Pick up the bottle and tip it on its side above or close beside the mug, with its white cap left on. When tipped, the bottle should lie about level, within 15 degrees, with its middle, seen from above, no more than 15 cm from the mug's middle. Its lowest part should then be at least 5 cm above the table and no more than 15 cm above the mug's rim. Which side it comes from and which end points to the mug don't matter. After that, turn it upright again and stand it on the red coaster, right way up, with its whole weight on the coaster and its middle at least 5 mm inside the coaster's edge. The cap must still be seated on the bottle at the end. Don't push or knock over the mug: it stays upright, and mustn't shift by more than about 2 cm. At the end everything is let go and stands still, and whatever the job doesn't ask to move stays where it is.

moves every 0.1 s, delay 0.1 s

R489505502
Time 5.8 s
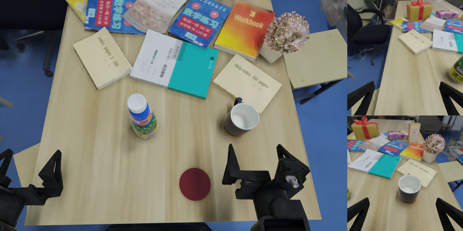C571 R549606274502537593600499498099e559615157 L433608271501541591600501498099e421615155

R478513503500499501500
R460520505502493503500
R451528505503490503500
R449533504503488503500
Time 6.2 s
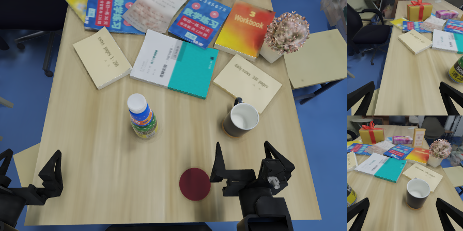C571 R540606276497531595600499503099e556616158 L433608271501541591600501498099e421615155

R449536503503486503500
R451538502503486503500
R452537503502486503500
R452535504503485502500
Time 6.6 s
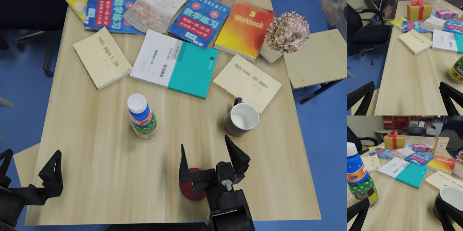C571 R522615278478520596597499523099e555616159 L433608271501541591600501498099e421615155

R451532506504485502500
R453531507504488502500
R453532507503489501500
R457530504499493501500e489500521
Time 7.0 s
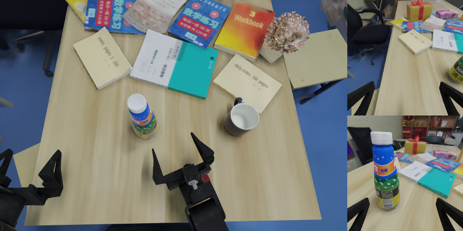C571 R504624280460509591591498541099e554616165 L433608271501541591600501498099e421615155

R463524504498496501500
R477514501
R489509500
R495504499
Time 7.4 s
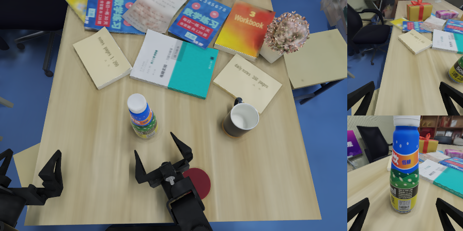C571 R493630281455509589589498546099e551616170 L433608271501541591600501498099e421615155

R495503499
R495503499
R495503499
R496503499
R497502500
hold
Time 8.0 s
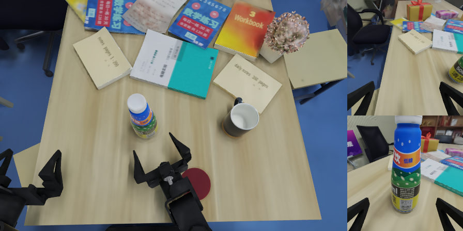C571 R493631281455510589589499546099e551616171 L433608271501541591600501498099e421615155

hold
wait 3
R496502510
R493504521
R487505535
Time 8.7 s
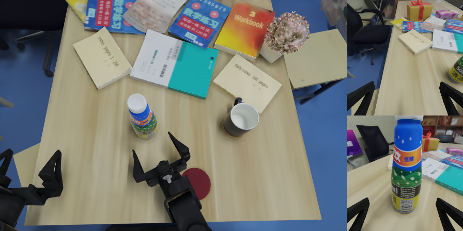C571 R492632283455510589589499546099e549616173 L433608271501541591600501498099e421615155

R485507542
R485509536
R488510527
R492509517e499492524
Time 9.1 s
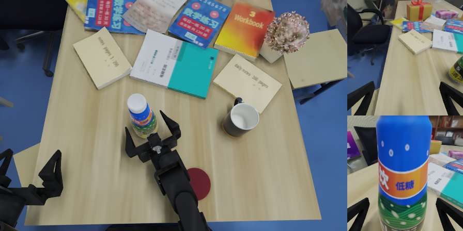C571 R486632298455508589589499546099e544613188 L433608271501541591600501498099e421615155

R494508512e502493520
R498504506499499499460
R505503503499501499460
R507504500499501500460
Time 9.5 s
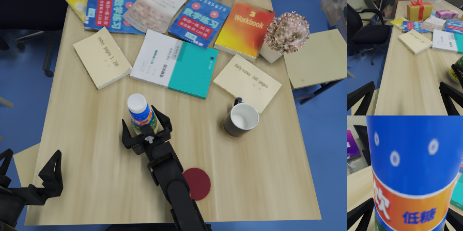C571 R482633302454509588589499546076e543611195 L433608271501541591600501498099e421615155

R506504499500501500460
R507504500500501500460
R506505499499501499460
R504504499499500499460
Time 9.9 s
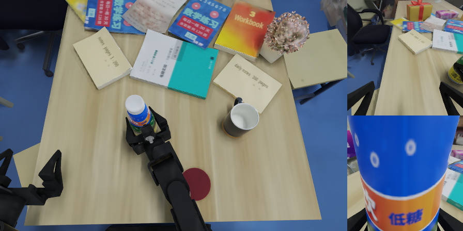C571 R482633302454509589589499546065e543611195 L433608271501541591600501498099e421615155

R504502500
R504501501
R504502500
R504502500
R504501500
R503501500
R502501500
R502501500
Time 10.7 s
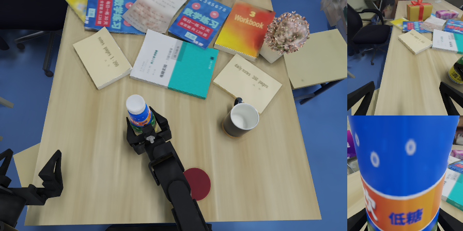C571 R483633302454509588589499546065e543611195 L433608271501541591600501498099e421615155

R502501500
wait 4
R502491499
R503482498
R512468494498500507490
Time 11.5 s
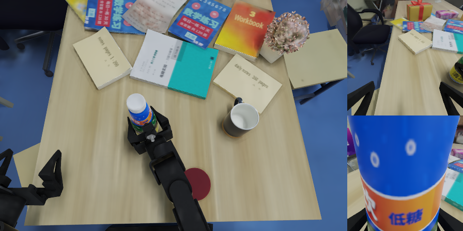C571 R484633302455512588589498546065e544611194 L433608271501541591600501498099e421615155

R515457489495499514490
R518453492493500519490
R518456495491500523490e509503487
R517465494489500524490e507502489
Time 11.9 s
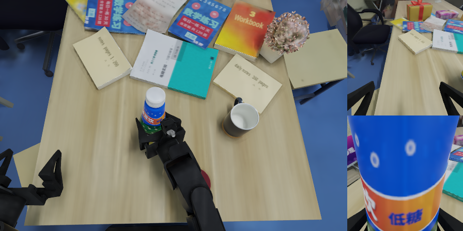C571 R491625298451518585586524544065e549613188 L433608271501541591600501498099e421615155

R518472491489499523490
R520474490488499524490
R520475491487499523490
R521474492488500523490
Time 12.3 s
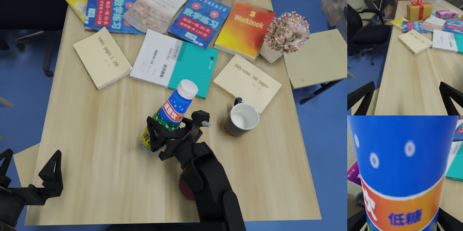C571 R499618294442521579571560536065e551614183 L433608271501541591600501498099e421615155

R522474492488501524490
R521477490488501523490
R521477490488501523490e501502491
R520477490488500524490e502501492
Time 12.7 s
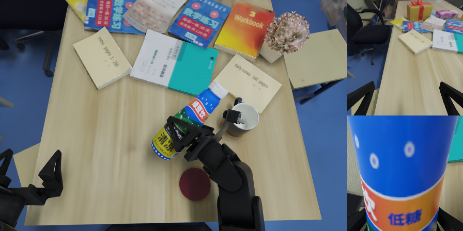C571 R509613291435520574547587517065e551615179 L433608271501541591600501498099e421615155

R522479489488499522490
R532482489488501520490
R533482487489501519490
R532484487494502513490
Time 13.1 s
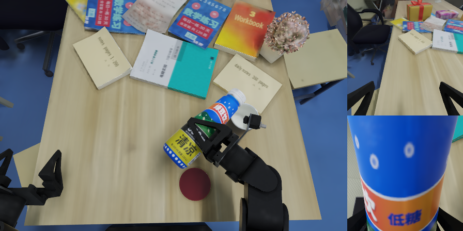C571 R518609286427515567516599496065e553615177 L433608271501541591600501498099e421615155

R530485488499502507490
R517490492501501503490
R507493498
R498493500
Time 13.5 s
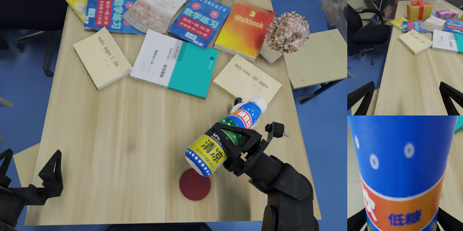C571 R528607282427512567507599490065e556615174 L433608271501541591600501498099e421615155

R497493500
R497493500
R497494500
R498497500
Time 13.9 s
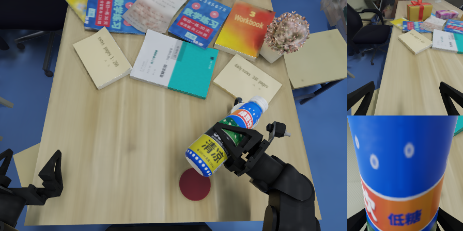C571 R528606282427512567508599491065e556615174 L433608271501541591600501498099e421615155

R498498500
R498499500
R498500500
R498500500
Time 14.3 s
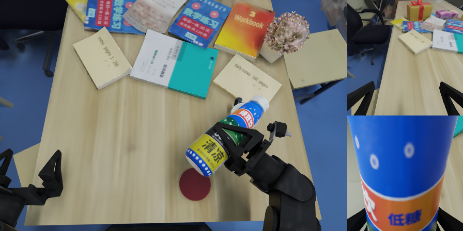C571 R528605282427511568507599492065e556615173 L433608271501541591600501498099e421615155

hold
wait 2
R497503493502501496490
R494506485504502492490
R491509480508502485490
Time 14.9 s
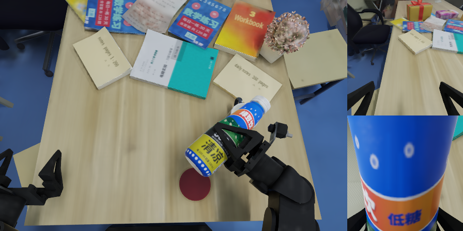C571 R528605281429512569511599494065e555616172 L433608271501541591600501498099e421615155

R489509481512502479490
R490506484514503476490
R493507484514503475490
R493508484514503475490
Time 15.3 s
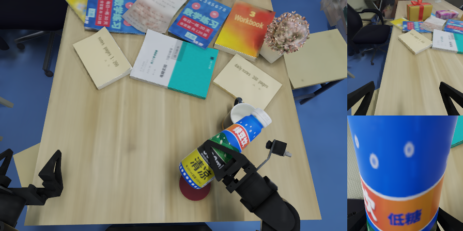C571 R525609275439518577540591510065e555616161 L433608271501541591600501498099e421615155

R494511485513503475490
R496512486513503474490
R496512486513502474490
R496512486513502475490
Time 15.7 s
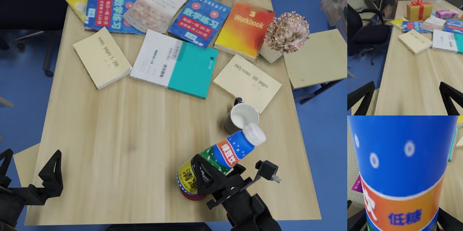C571 R523614270453521586571567523065e556616152 L433608271501541591600501498099e421615155

R496514487513503475490
R496516487513503475490
R495517488513503475490
R494523488511503476490
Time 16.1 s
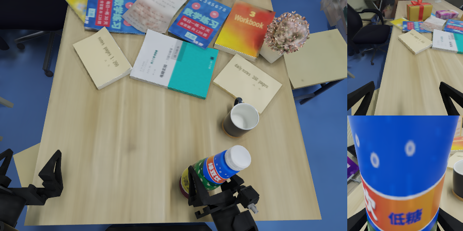C571 R523617265467515593591530528065e557615146 L433608271501541591600501498099e421615155

R494528487510503477490
R494536488504501486490
R493539489499499495490
R496532494498500497490
